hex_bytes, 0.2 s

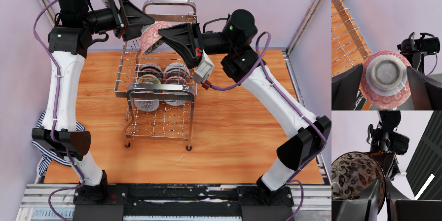R -22 440 487, -98 -11 -19, 15 -96 -22, 6. L -65 458 551, 91 12 41, 30 -85 -43, 74. Camera 962, -2 86 51, 100 3 0

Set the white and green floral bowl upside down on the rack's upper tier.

8067F4800800800800FFF8158247FE7FB80280D9F8
